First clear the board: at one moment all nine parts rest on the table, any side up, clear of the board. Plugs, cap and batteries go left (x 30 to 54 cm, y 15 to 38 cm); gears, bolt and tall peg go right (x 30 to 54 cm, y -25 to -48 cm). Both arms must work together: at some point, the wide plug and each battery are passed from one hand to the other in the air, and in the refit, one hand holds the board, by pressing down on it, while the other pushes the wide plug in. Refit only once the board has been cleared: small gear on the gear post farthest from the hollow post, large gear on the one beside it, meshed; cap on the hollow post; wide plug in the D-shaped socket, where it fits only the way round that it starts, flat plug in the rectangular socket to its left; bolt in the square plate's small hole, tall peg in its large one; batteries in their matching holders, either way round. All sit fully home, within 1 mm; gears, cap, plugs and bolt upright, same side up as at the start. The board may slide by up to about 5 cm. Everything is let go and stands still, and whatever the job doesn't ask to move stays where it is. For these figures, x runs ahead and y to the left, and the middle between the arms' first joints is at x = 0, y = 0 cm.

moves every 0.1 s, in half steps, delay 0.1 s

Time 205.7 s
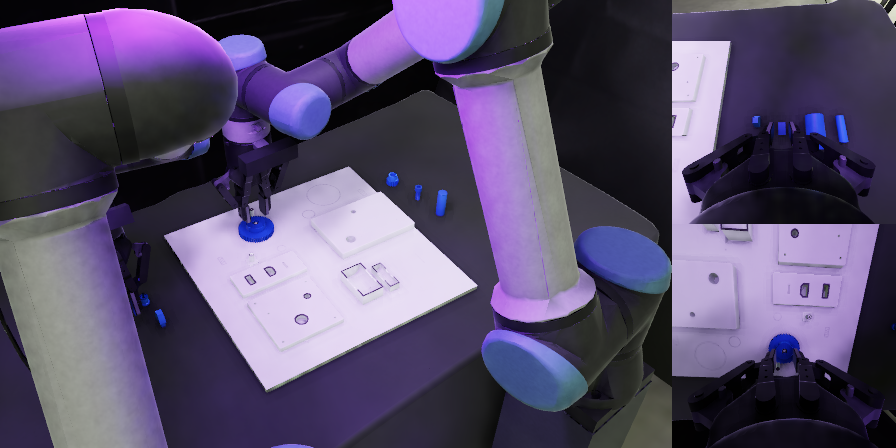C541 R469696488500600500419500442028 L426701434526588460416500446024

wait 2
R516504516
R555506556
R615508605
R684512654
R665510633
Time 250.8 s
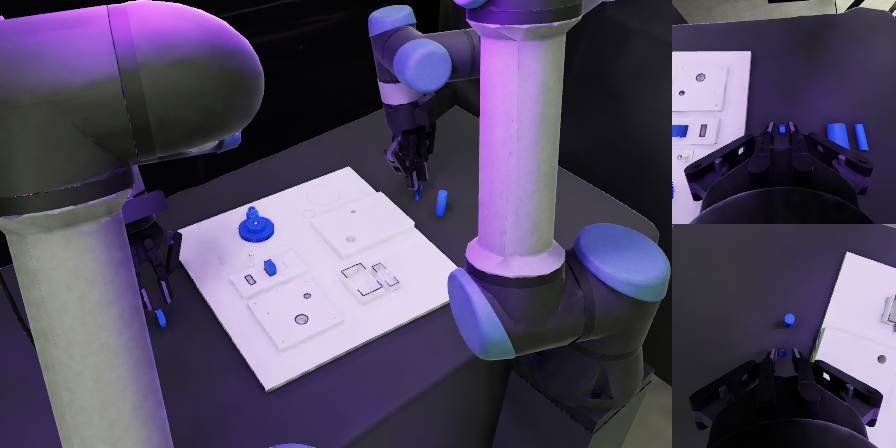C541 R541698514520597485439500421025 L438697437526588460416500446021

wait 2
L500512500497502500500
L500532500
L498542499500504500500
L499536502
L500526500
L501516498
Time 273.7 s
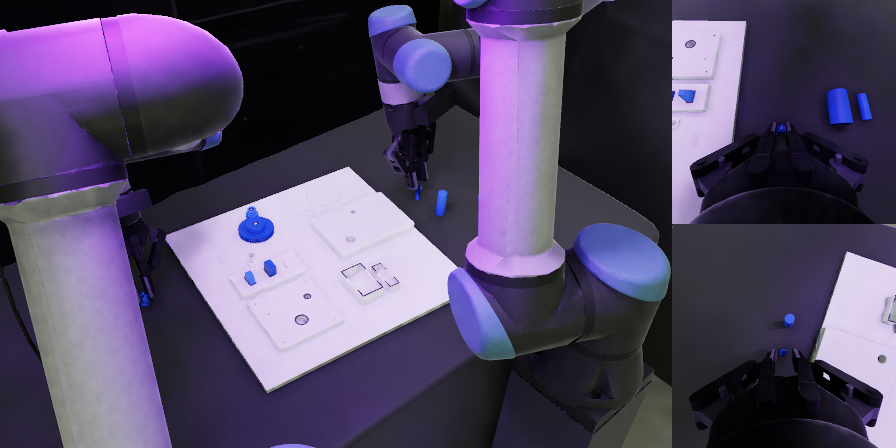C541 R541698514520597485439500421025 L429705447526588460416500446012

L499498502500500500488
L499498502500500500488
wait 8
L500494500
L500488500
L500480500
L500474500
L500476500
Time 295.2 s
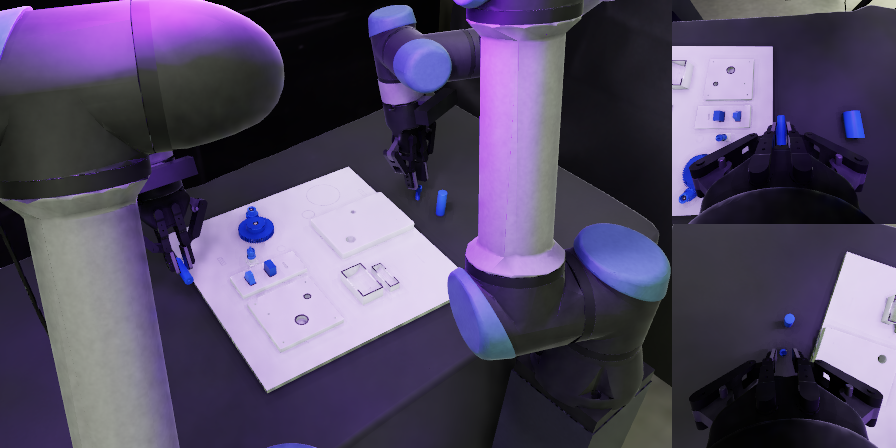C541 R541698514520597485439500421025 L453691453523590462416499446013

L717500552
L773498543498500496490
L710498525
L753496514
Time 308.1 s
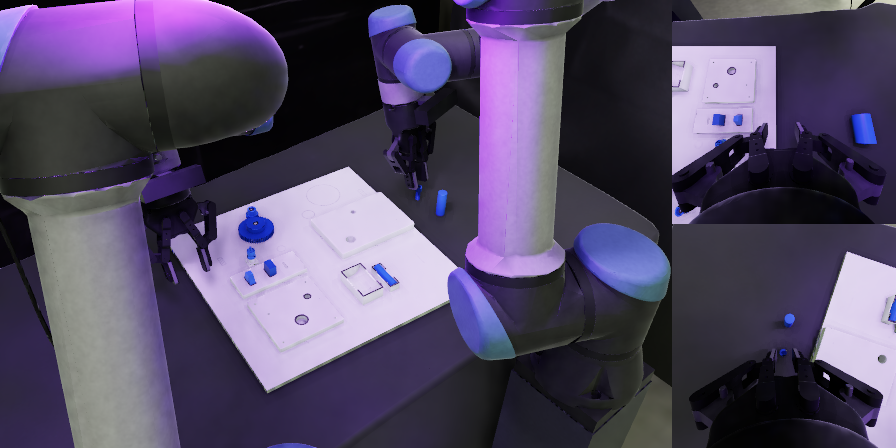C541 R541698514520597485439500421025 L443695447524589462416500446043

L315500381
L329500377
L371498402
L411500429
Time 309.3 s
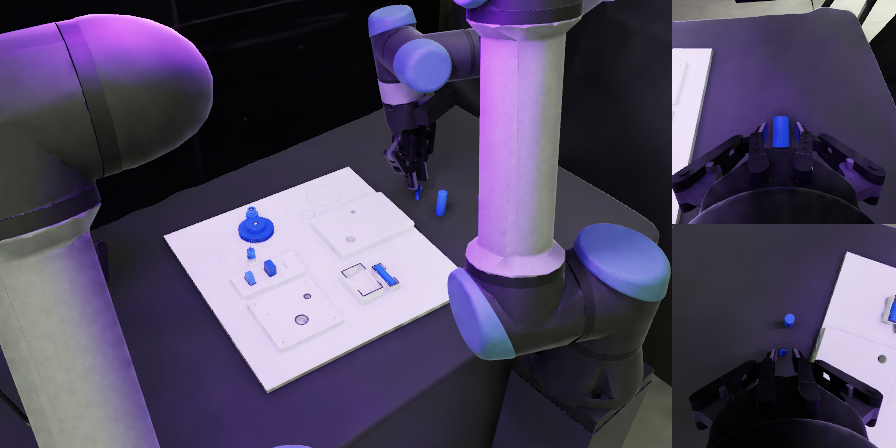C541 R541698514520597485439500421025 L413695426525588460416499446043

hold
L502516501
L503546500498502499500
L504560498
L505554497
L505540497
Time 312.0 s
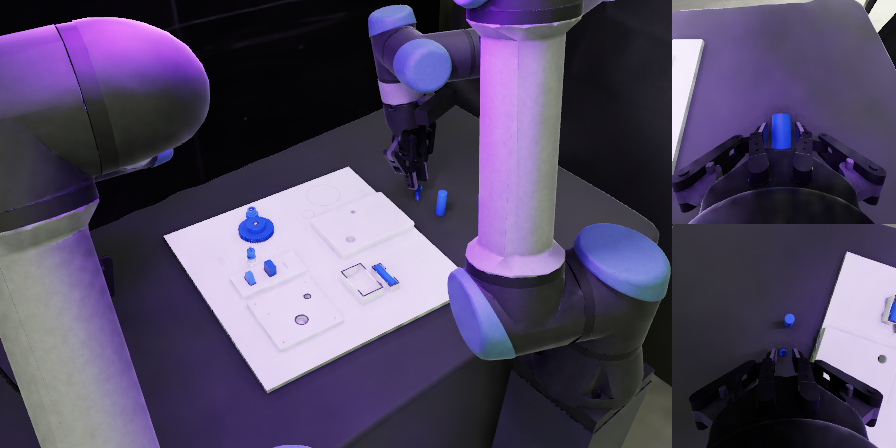C541 R541698514520597485439500421025 L413702426525588459415500447043

L500500500500500500460
hold
L500500500500500500467
L501502498500500500470
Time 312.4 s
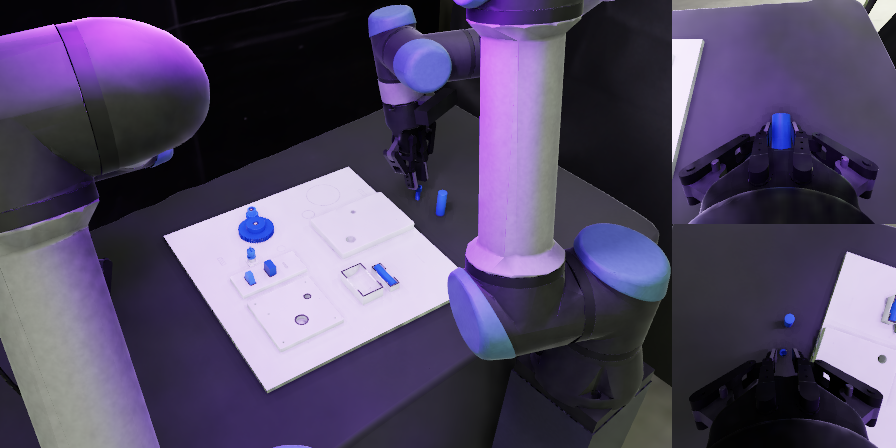C541 R541698514520597485439500421025 L413702426525588459415500447030

L501502498500500500470
L500502500500500500470
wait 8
L501490498
L501480498
L501472498
L500462500
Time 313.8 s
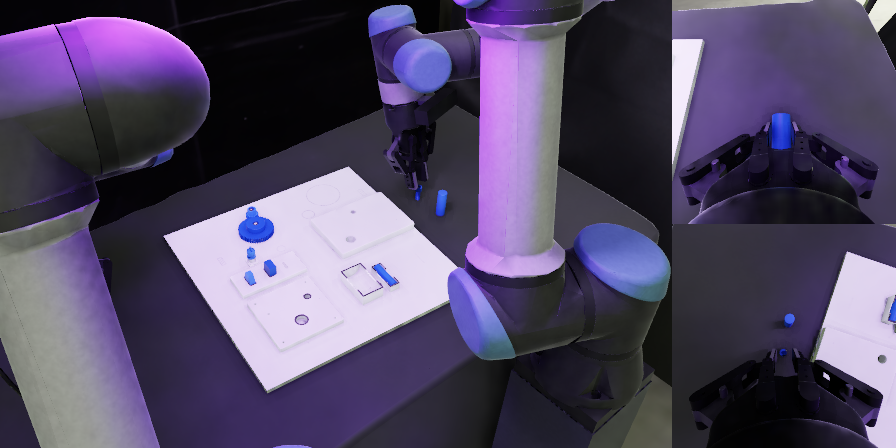C541 R541698514520597485439500421025 L414701426525588459415500447030

L499458502
L500454503
L500454503
L500452503
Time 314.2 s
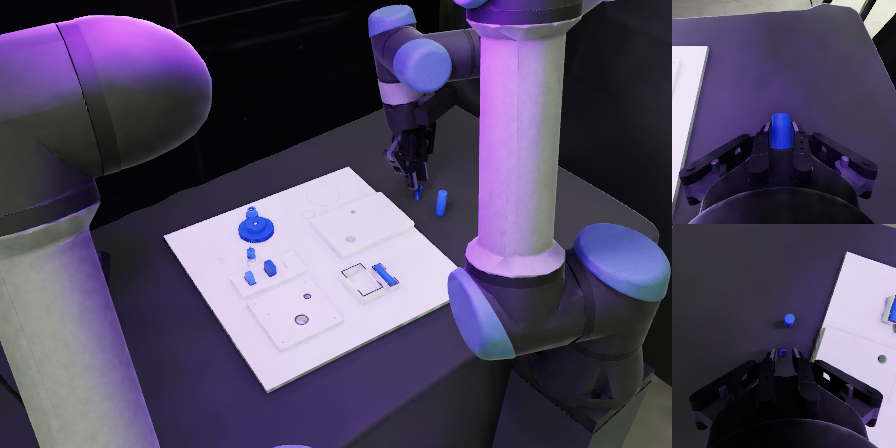C541 R541698514520597485439500421025 L414697426525588459415500447030

L500452503
L499452504
L499462504
L499472504
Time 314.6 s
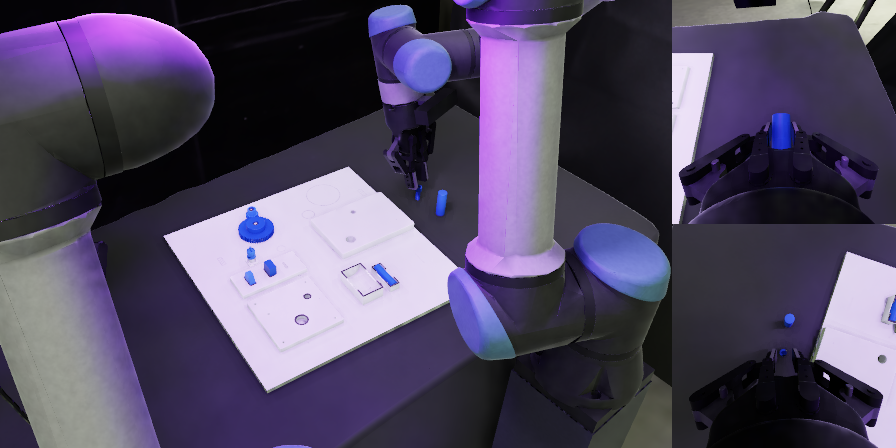C541 R541698514520597485439500421025 L414692426525588459415500447030

L499482504
L500488503
L500492503
L499496502
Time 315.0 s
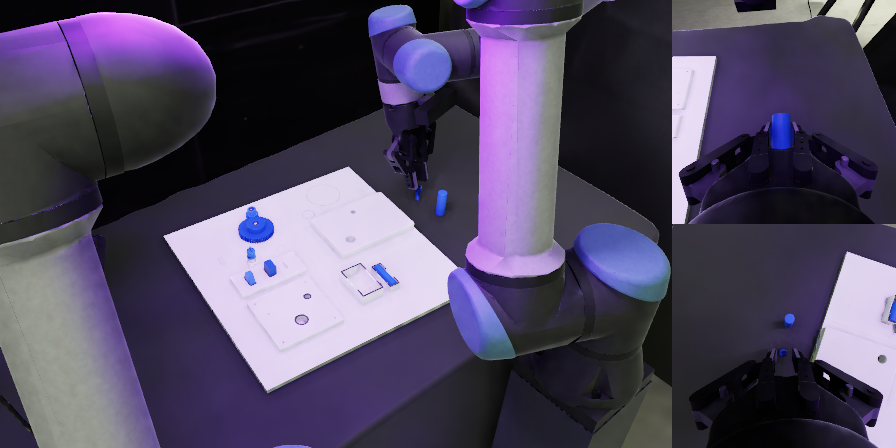C541 R541698514520597485439500421025 L413690426525588459415500447030

hold
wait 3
L515504510
L553506539
L611508579503500503490
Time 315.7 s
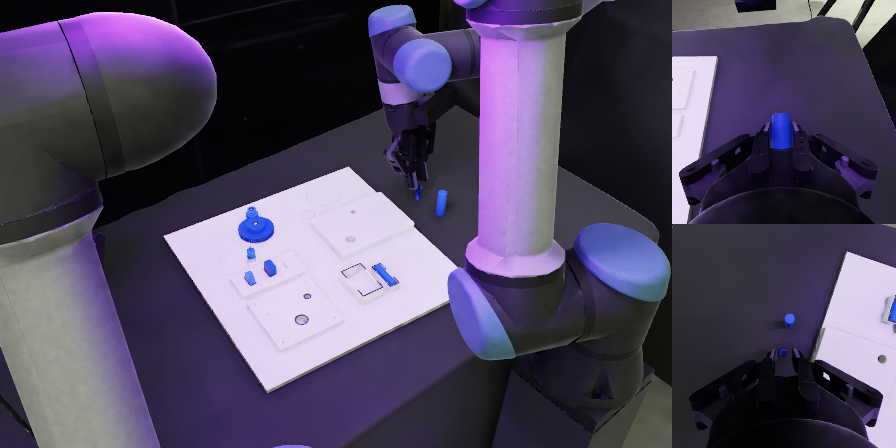C541 R541698514520597485439500421025 L414689427525588459415500447030

L683510617
L758512643505500504490
L721510615
L770510613
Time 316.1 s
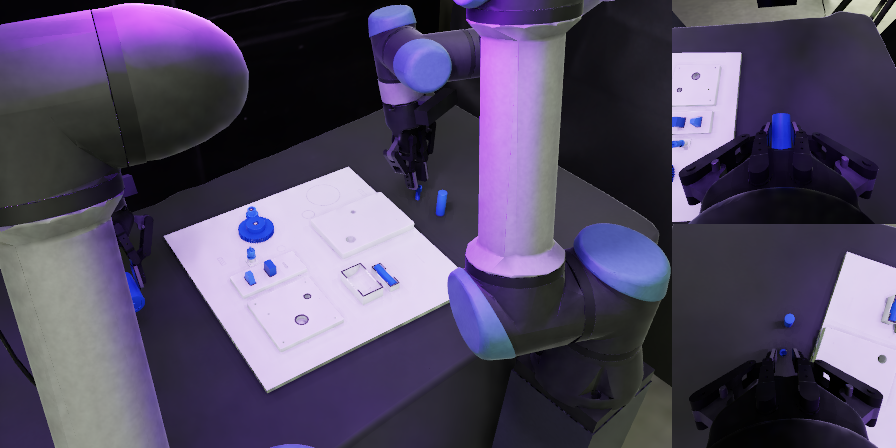C541 R541698514520597485439500421025 L436690442524589461415499447030

L703508574
L753506571
L794506558498498499490
L746504542
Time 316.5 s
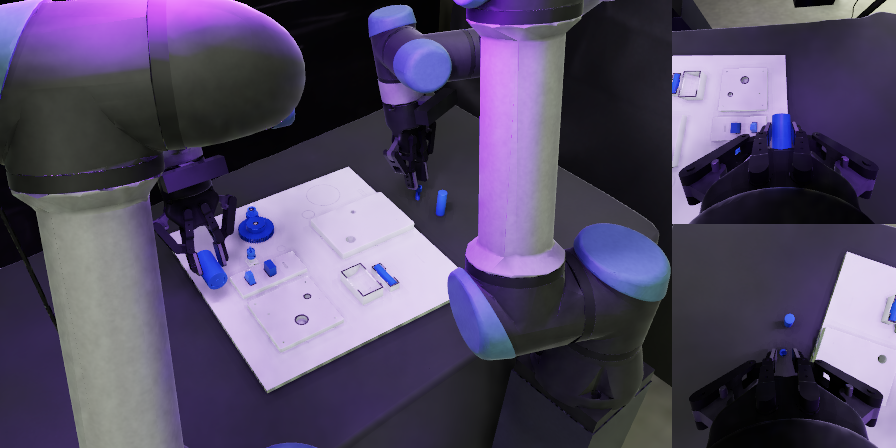C541 R541698514520597485439500421025 L465691452523589461415499447030

L771502526497500497490
L768500505
L709500498
L693500486495500496490
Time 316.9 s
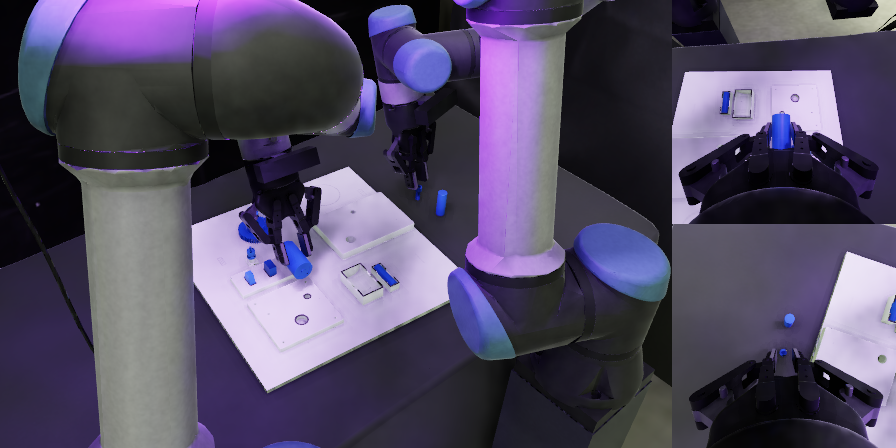C541 R541698514520597485439500421025 L497691456524589461415499447030

L646500483
L601500485
L563502487
L533502491
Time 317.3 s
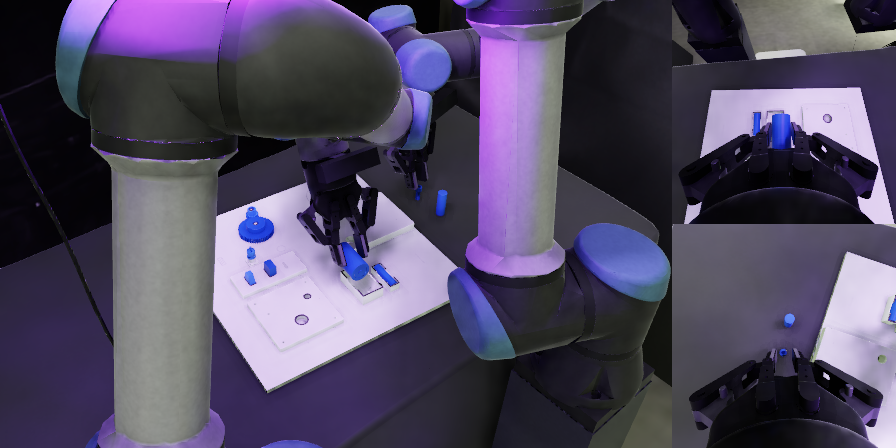C541 R541698514520597485439500421025 L513691455525588460415500447030

L516502493
L508502494
L504502495
L501502496
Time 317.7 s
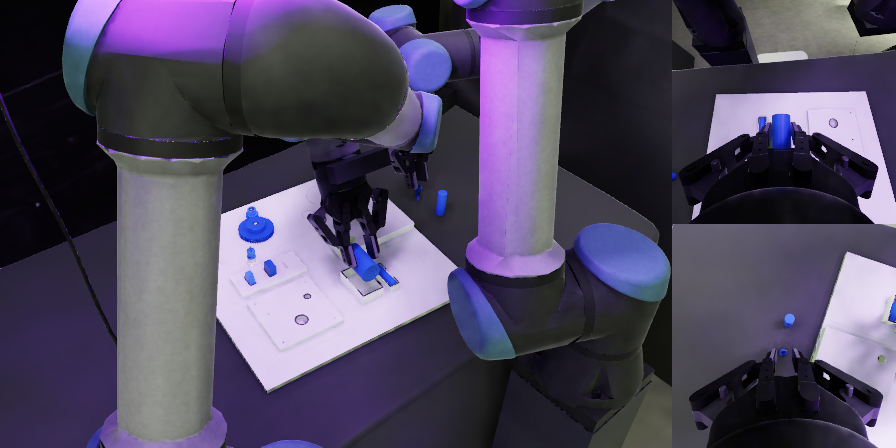C541 R541698514520597485439500421025 L515691454525588460415500447030

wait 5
L500504500
L502506501
L502508501
L500512500
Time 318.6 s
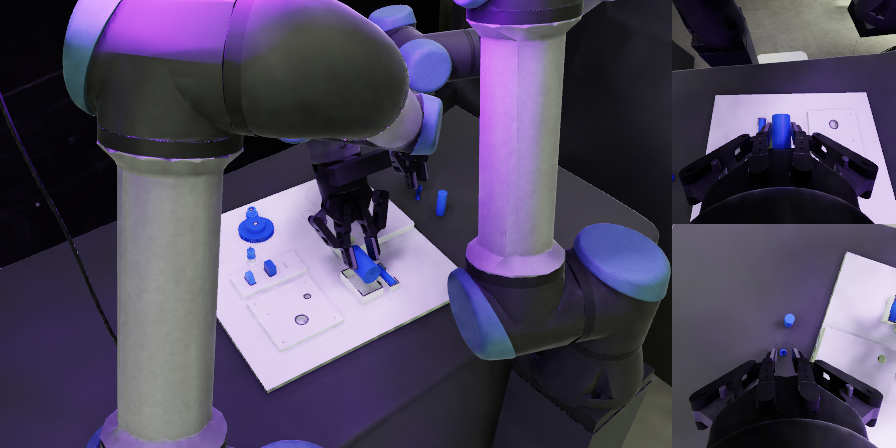C541 R541698514520597485439500421025 L515691454525588460415500447030

L501514498
L501516498
L501514498
L501514498
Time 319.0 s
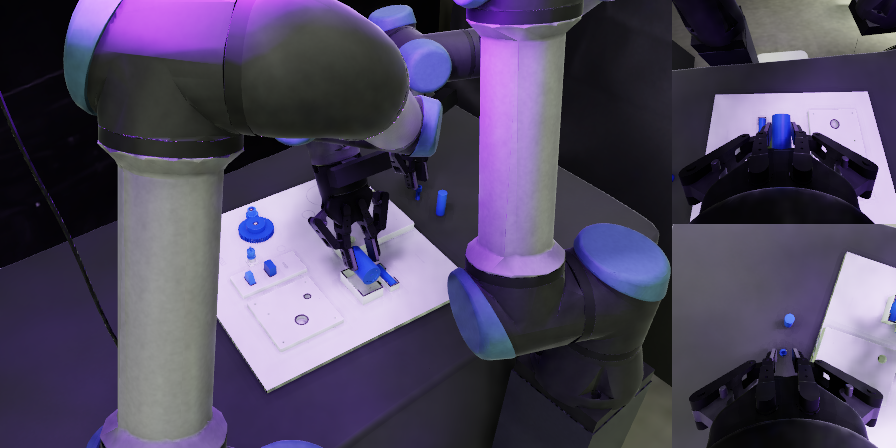C541 R541698514520597485439500421025 L515692454525588460415500447030

L501514498
L501514498
L501514498
L500514500
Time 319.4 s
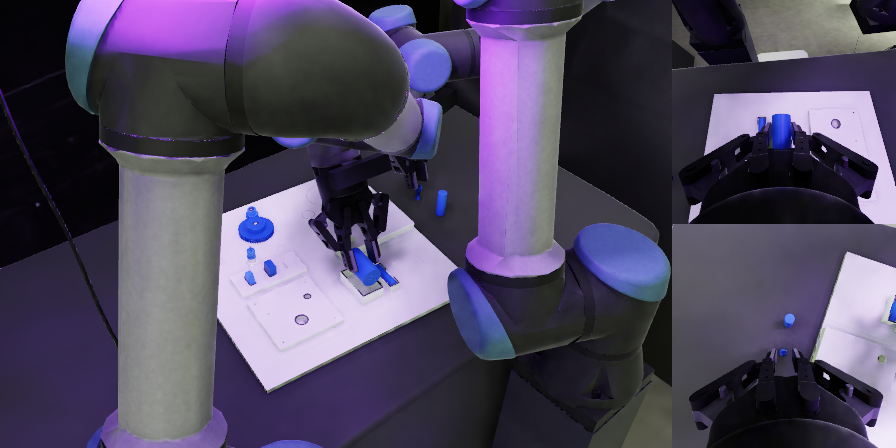C541 R541698514520597485439500421025 L515693454525588460415500447030

L498514499
L498514499
L500512497
L500512497
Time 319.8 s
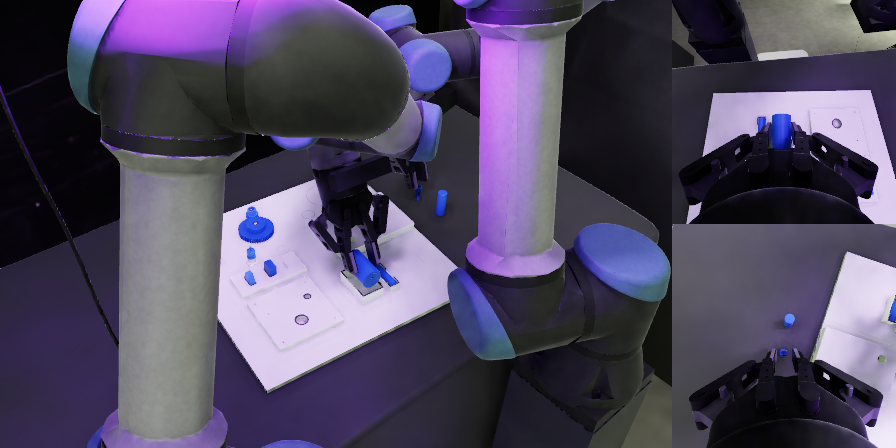C541 R541698514520597485439500421025 L515694454525588460415500447030

L500512497
L500512500
L500512500
L500514500
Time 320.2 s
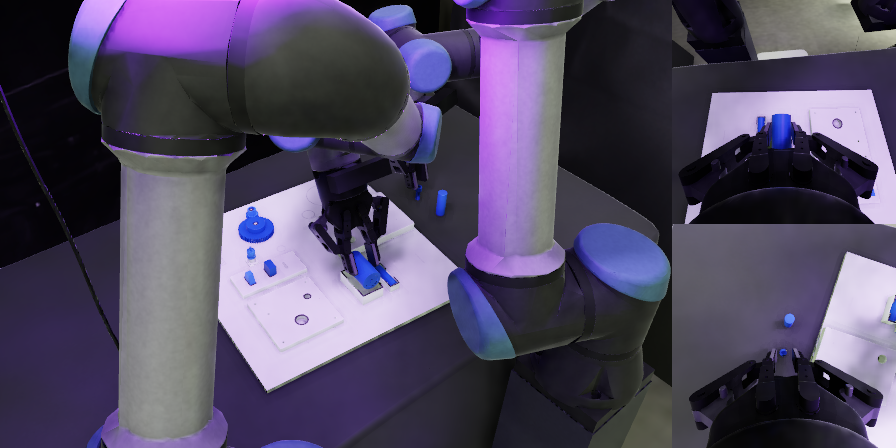C541 R541698514520597485439500421025 L515695454525588460415500447030

L500512500
L498510499
L500508497
L500508497
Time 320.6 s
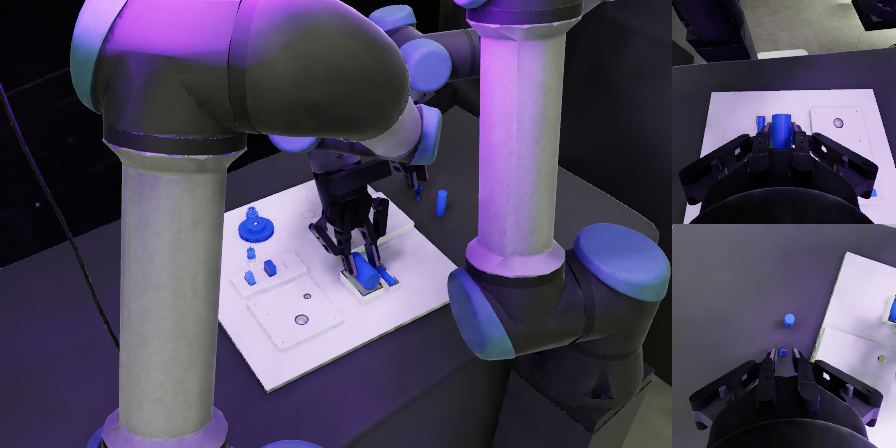C541 R541698514520597485439500421025 L515695454525588460415500447030

L500506497
L500504500
hold
hold
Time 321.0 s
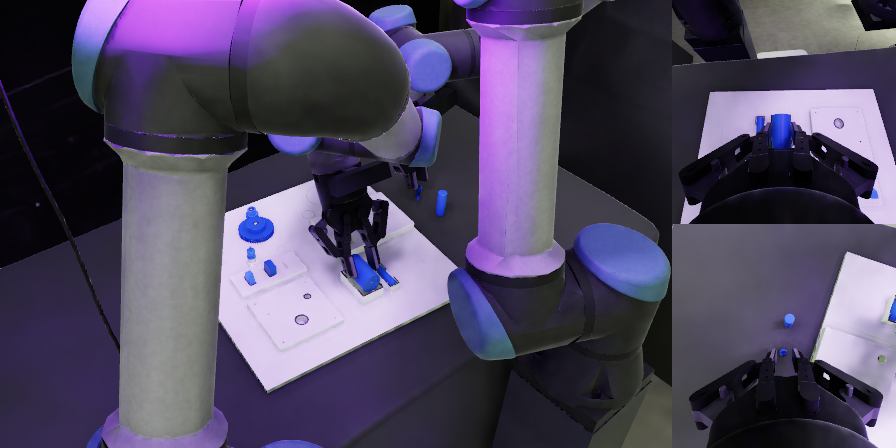C541 R541698514520597485439500421025 L515696454525588459415500447030

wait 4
L502500501
L502502501
L500506500
L500508500
L500508500
L500508500
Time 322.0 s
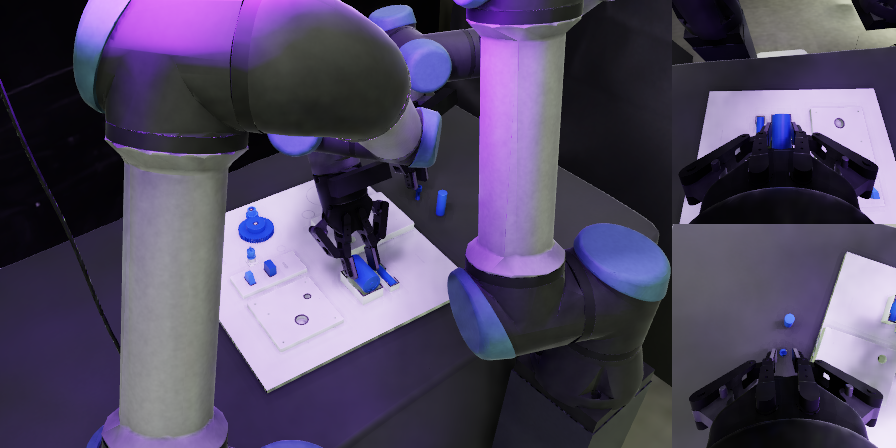C541 R541698514520597485439500421025 L515697454525588459415500447030

L500510497
L500510497
L500510497
L500510497
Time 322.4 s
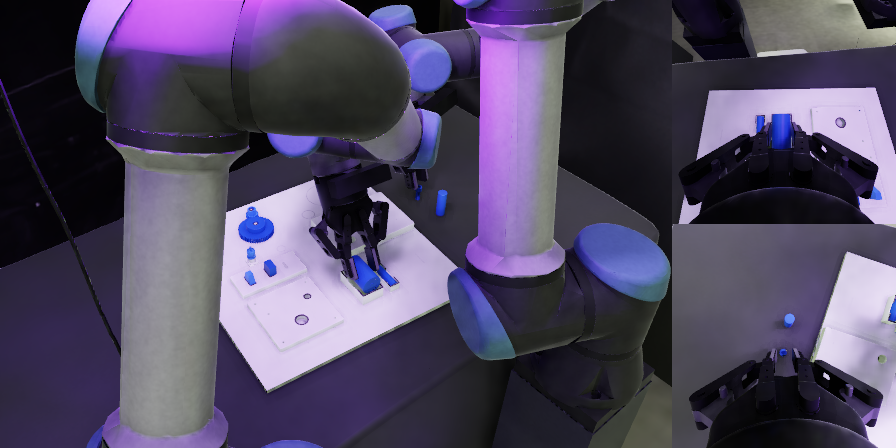C541 R541698514520597485439500421025 L515697454525588460415500447030

L500510497
L500508497
L500510497
L498510496
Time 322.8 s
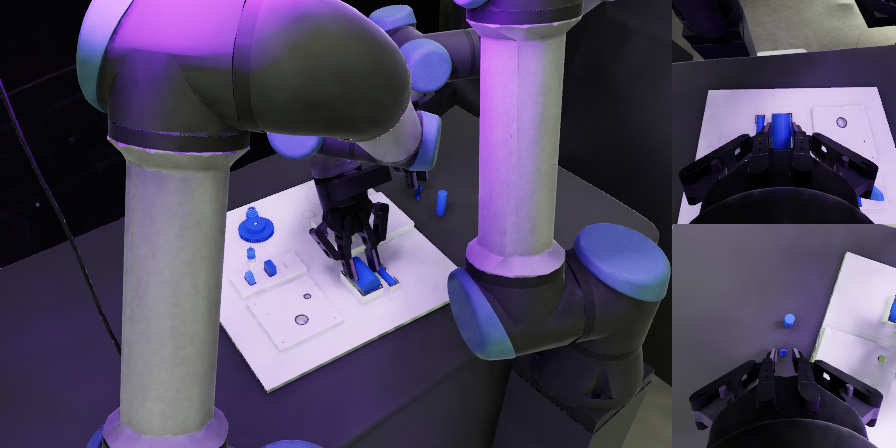C541 R541698514520597485439500421025 L516698454525588460415500447030

L498508496
L500508497
L498506499
L498506499
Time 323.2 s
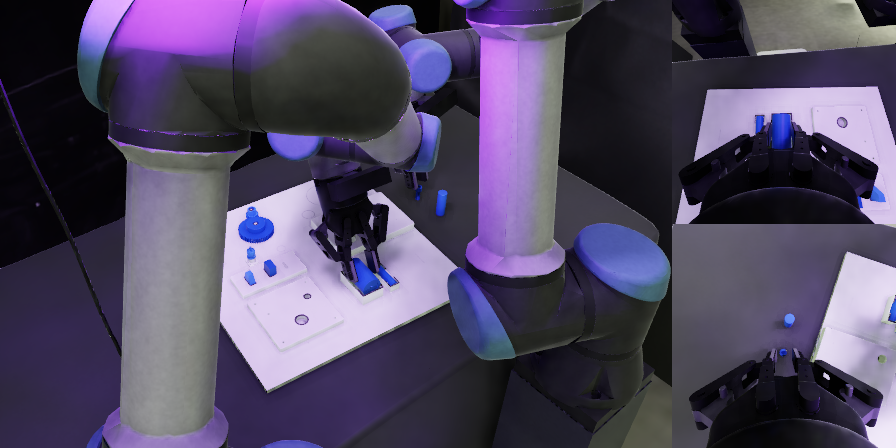C541 R541698514520597485439500421025 L515699454525588459415500447030

L498504499
L498504499
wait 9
L500500497
L500500497500502500514
L500500497500502500506
L498500499500502500506
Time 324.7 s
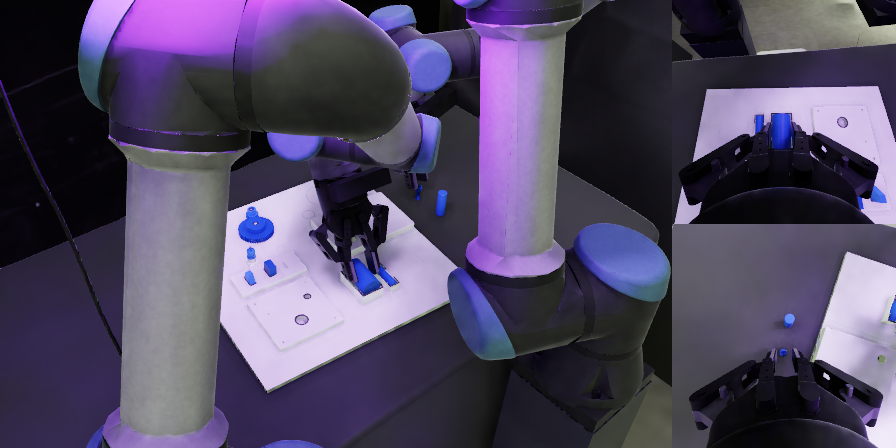C541 R541698514520597485439500421025 L515699454525588459415500447030

L498500499500502500506
L500500497500502500505
hold
hold
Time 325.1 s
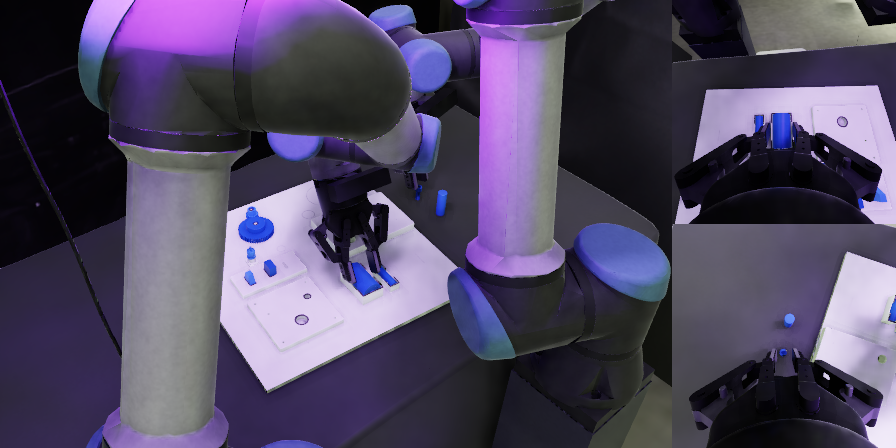C541 R541698514520597485439500421025 L515699454525588459415500448036

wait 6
L500488503
L500478503
L500468503500498500522
L500462503500498500522
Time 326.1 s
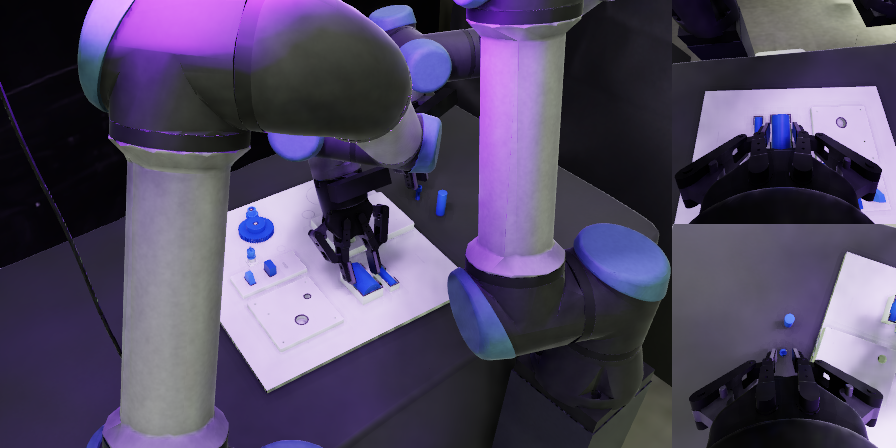C541 R541698514520597485439500421025 L515698453525588459415500448035

L500468503500498500522
L502476504502500501522
L501484506502500501512
L501490506
